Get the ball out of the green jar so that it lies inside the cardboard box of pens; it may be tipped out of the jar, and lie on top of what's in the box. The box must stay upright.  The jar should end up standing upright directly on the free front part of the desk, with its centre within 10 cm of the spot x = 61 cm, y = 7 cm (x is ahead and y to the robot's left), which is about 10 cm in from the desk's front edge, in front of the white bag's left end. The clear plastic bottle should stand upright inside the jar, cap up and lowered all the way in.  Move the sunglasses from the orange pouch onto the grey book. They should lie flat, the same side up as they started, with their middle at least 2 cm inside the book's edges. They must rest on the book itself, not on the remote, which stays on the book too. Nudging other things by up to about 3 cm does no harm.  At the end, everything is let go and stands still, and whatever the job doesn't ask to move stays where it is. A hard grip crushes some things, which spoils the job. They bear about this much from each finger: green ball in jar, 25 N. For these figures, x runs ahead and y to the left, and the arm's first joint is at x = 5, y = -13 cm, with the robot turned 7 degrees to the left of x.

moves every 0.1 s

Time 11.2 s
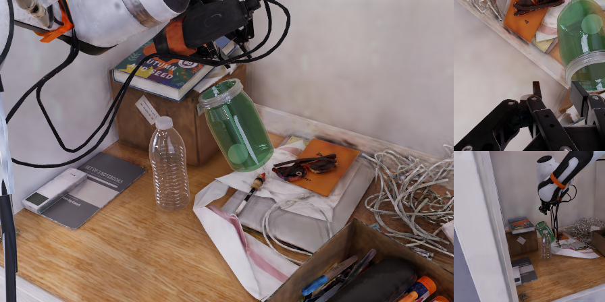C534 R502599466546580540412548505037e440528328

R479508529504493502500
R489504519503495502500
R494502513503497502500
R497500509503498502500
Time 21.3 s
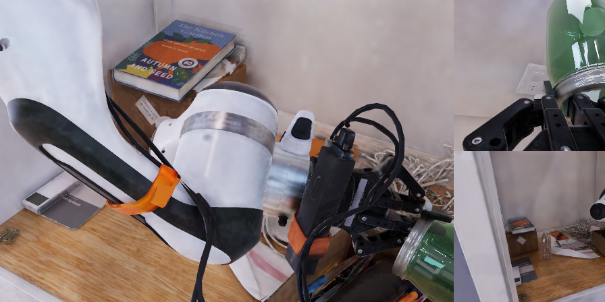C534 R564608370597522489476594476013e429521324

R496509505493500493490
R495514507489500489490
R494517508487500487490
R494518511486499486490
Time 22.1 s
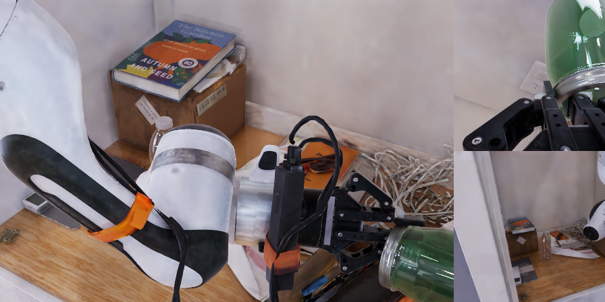C534 R559613373599501488494591458013e423532332

R501504507492501490490
R500504506492501491490
R499505505492501491490
R498506505492501491490
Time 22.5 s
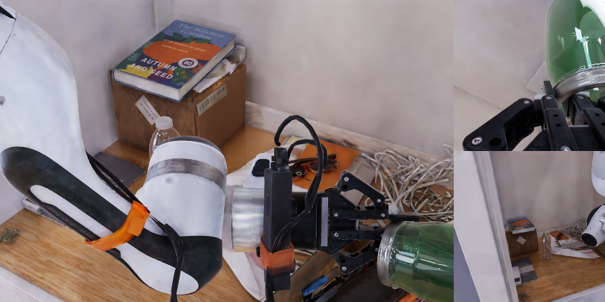C534 R558613375599492489501588452013e421536334

R498506505492502490490
R498507505493502490490
R499507505493502490490
R499507505492501491490
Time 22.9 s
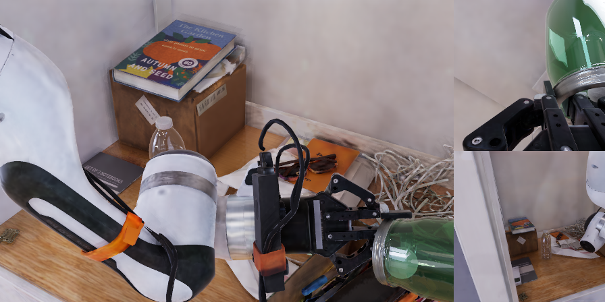C534 R556613377598484489508584446013e420542336

R499507504492501491490
R499507503492501491490
R500506502494502492490
R500506501495502494490
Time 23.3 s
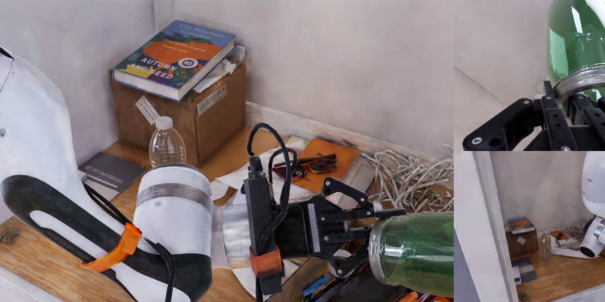C534 R555613378597476491514579441013e418546338

R501506500497502496490
R502506499498502497490
R503506497
R503506497
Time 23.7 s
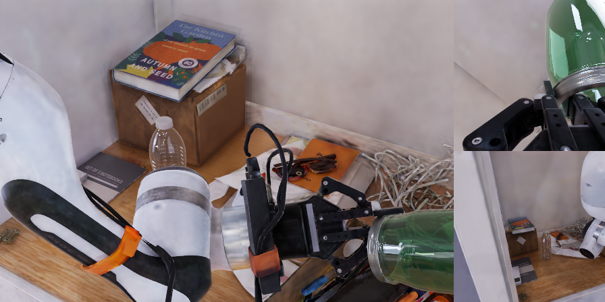C534 R555613379596474491515578440013e418548339

R503506496
R503505497
R503503499
R502500500
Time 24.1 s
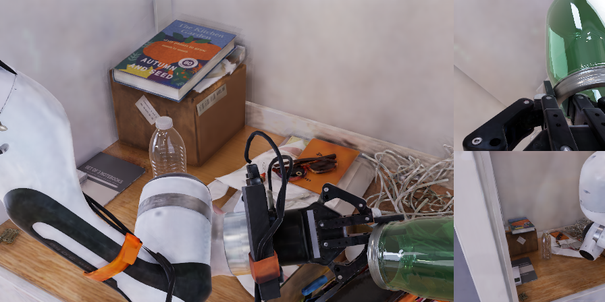C534 R556615378596473490515578439013e418551339

R502498500
R500498500
hold
hold
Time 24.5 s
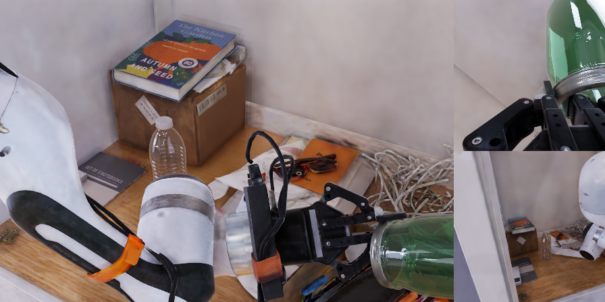C534 R556615378595472490516577439013e418552340

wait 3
R500501498
R500501498
R501499497502500503490
R503497495504500505490
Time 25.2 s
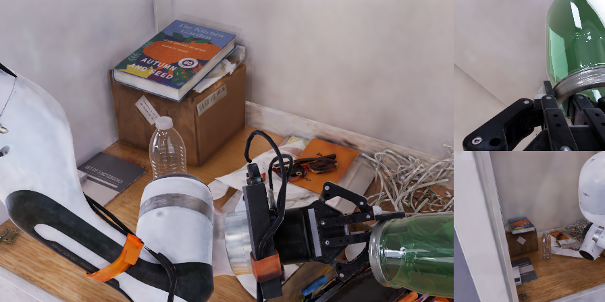C534 R556614378595472490516578439013e418551339

R507493491510500511490
R510489488515500516490
R510484485521500522490
R509480483525500526490
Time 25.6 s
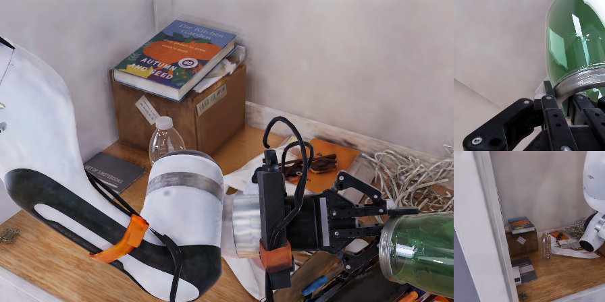C534 R559611376598485487506585448013e419543336

R497478486528502528490
R485477489529503529490
R466477496530505529490
R452476502530507529490
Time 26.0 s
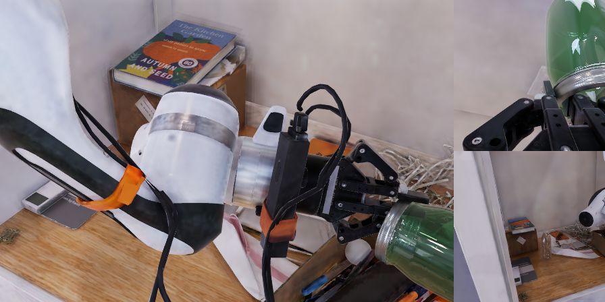C534 R557603374597513482482595474013e423522325

R441475507529508528490
R435475511529508527490
R433476512529508526490
R433475510529509524490
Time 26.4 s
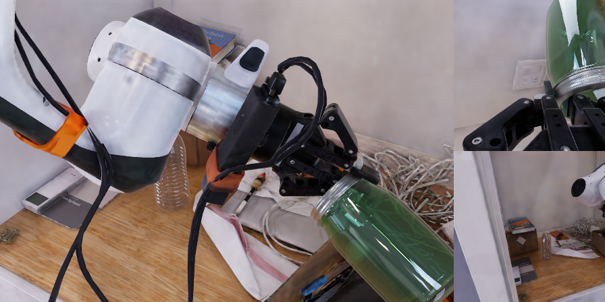C534 R540597377588543481457590504013e425506307

R433477508529510522490
R433479508530510520490
R432481508531511518490
R432482509532512517490
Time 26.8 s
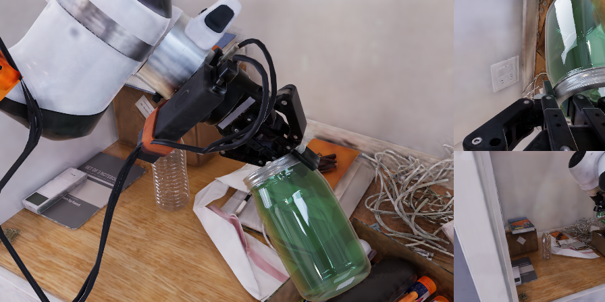C534 R521594379575565487441574532013e429497291

R430487510533513516490
R430490511534514515490
R428501513534514514490
R427510514534515513490
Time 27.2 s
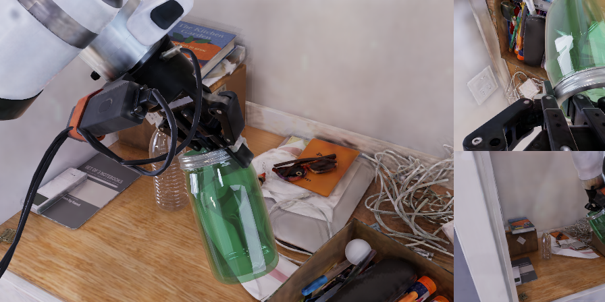C534 R501594381563578498438551560013e433493278

R425521518535515511490
R424529522536515510490
R432534523533513508490
R440537522530512507490
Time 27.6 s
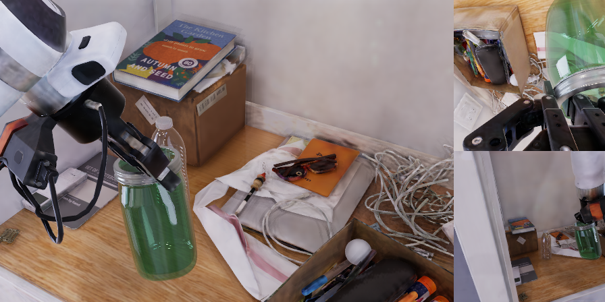C534 R478606384555582513445524580013e433493274

R457540519524509505490
R471543518519507504490
R485542516513504502490
R494540516510503501490
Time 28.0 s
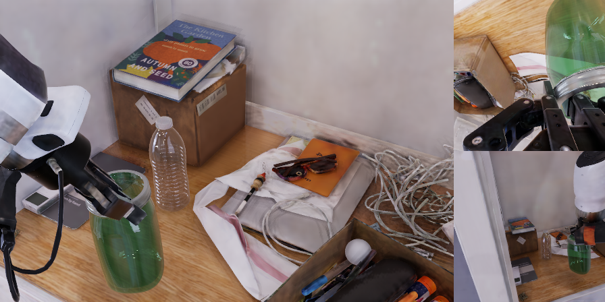C534 R468620385553582521449511586013e430494280

R499532516507501501490
R501525516506501501490
R502516517506500501490
R502509518506500500490
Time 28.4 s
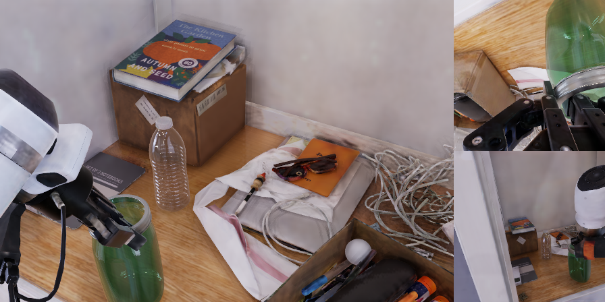C534 R468630384554582522450510586013e426496288

R502504519506500500490
R501503518506500501490
R500504516505500501490
R500505514505499501490
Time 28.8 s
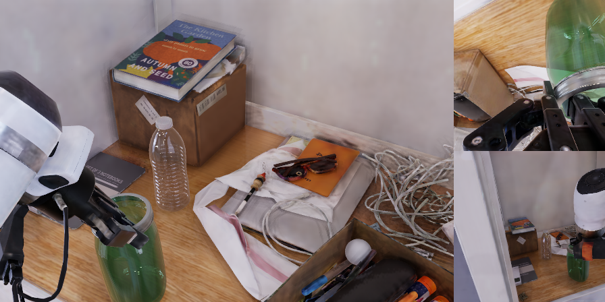C534 R469630385554581523451509587013e425496290

R500505513504499501490
R500505512504500501490
R500505512504500502490
R500505512504500502490
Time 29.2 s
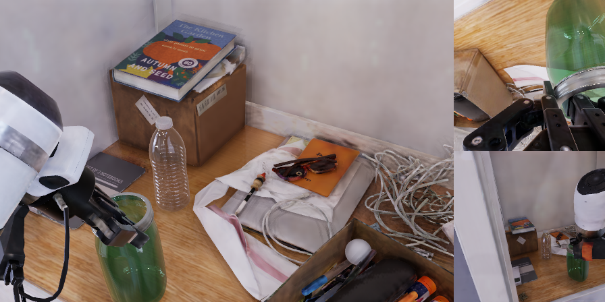C534 R469630386554581523450508586013e425496290

R499505512504500502490
R499504512503500501490
R499504510
R500500500500500500490
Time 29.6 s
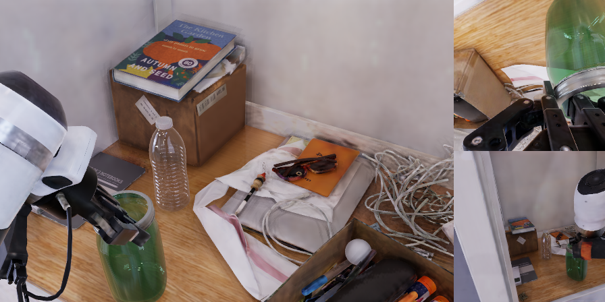C534 R469630387554581525450507587013e425497291

hold
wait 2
R500500499500500500522
R500500499500500500522
R500500499500500500522
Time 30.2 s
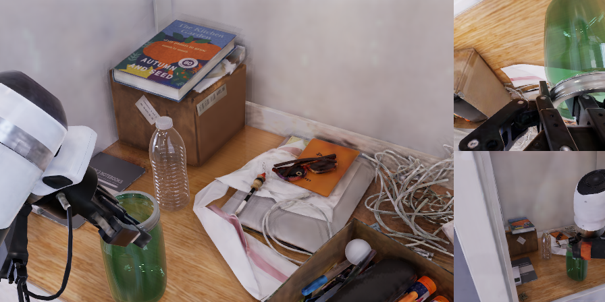C534 R469630387554581525450507587027e425497291

R500500499500500500513
R497495498
R495490497
R489477496
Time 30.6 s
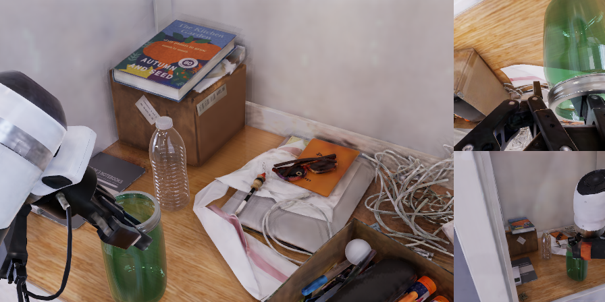C534 R468630387554581525450507586036e425496290

R484464494
R482453500497497503500
R482447506494494506500
R490449522491490510500
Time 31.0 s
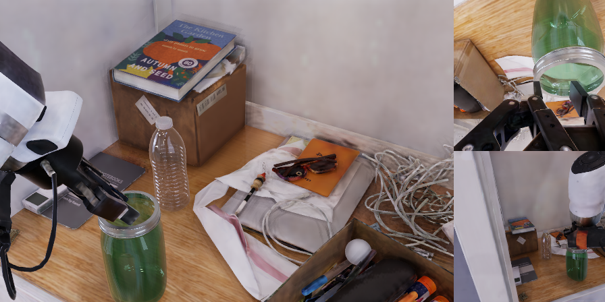C534 R464619391550583525447506585036e428494284

R498453537489486512500
R502468532490489509500
R508476539489488509507
R507488531491490507507
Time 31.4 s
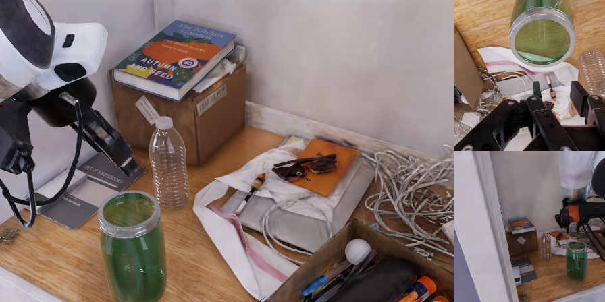C534 R464608401537590524436506577040e428494283

R510487543489488509506
R508492535491490506500
R509491549488487509500
R509491560486483512500
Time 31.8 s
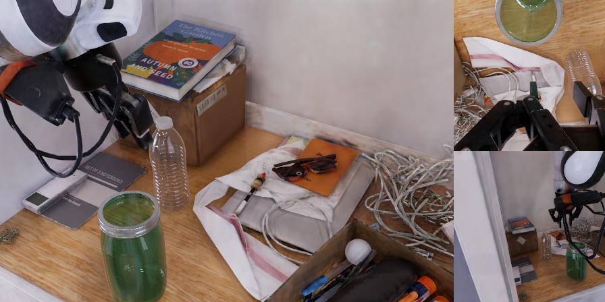C534 R467604411526595519428506569043e426498293

R510493572484480515508
R512496580485479515508
R507502564488484511506
R504506561489485511500
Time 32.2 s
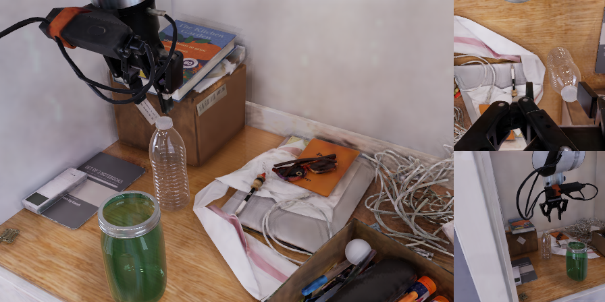C534 R471601429512599509417505555051e427509311

R501506558489485512500
R499502551491486511500
R500501545494488510500
R497502532496492507500
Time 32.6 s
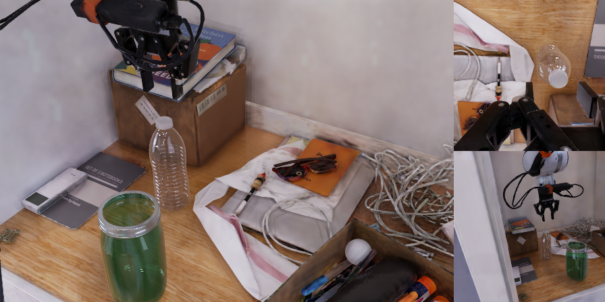C534 R473602440503600501411502546051e432523325

R494501521498494505500
R491500513499496503500
R488498508499496503500
R488497505500497504500
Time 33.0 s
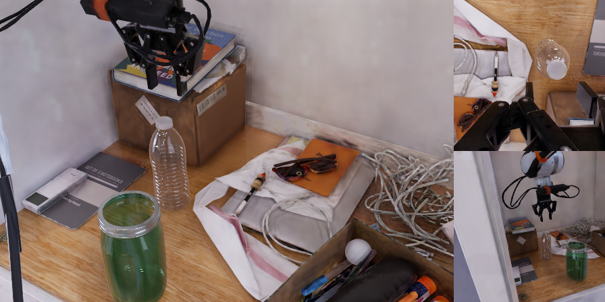C534 R474603444503600500410502544051e435529329

R488497503500497504500
R491498502500498503500
R495500501
R498501500
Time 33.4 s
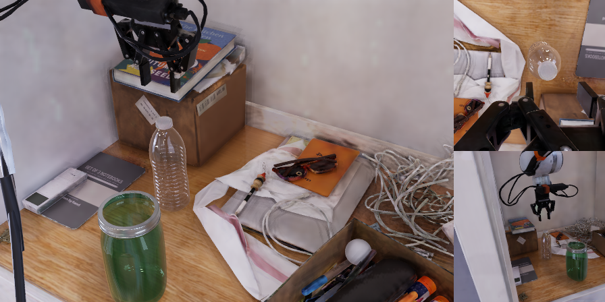C534 R471602444500600500409500542051e435530330

hold
hold
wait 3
R499503500
R499508500
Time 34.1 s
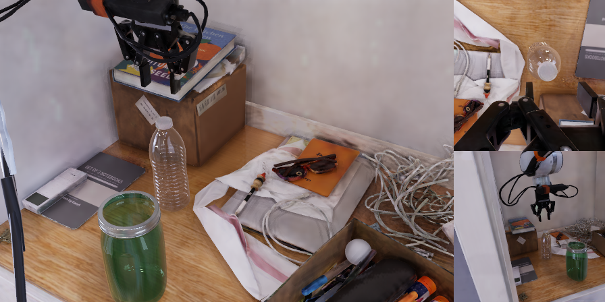C534 R471603444500600500409500542051e435530330

R499518500
R500528501
R501538501
R501543502
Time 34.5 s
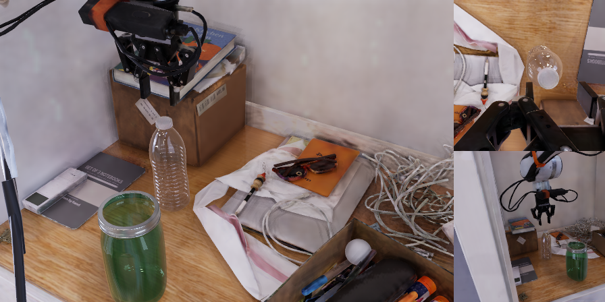C534 R471610444499600498409500542051e435532331

R501541502502500499495
R501535501502500499495
R501525501
R501516500
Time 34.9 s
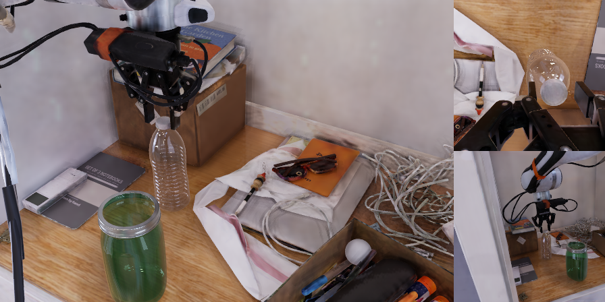C534 R471620444500600498409501542046e435535332

R501509501
R501504501
R501502501
R501502501
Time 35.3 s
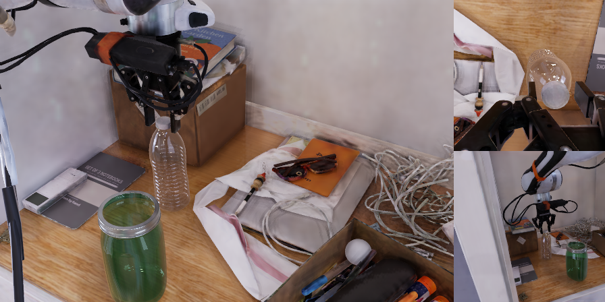C534 R471621445500600498409500542046e435535333

R501502501502500499460
R500502499502500500460
R499500498501500500460
R498498497500500500467
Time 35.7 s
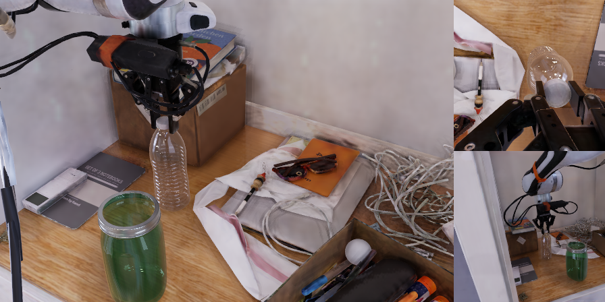C534 R472622445500600500409500542031e434534332

R497498497500500500470
R498498498500500500470
R498498498500500500470
hold
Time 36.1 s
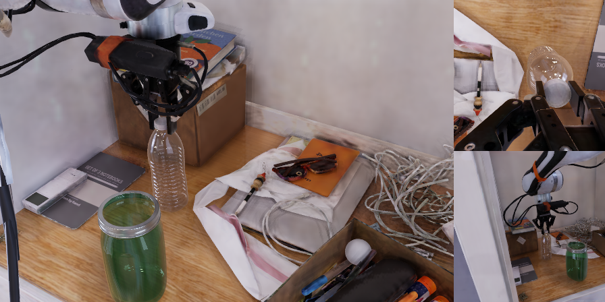C534 R471622444500600500409500542031e434533332

hold
hold
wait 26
R501495501
R501490501
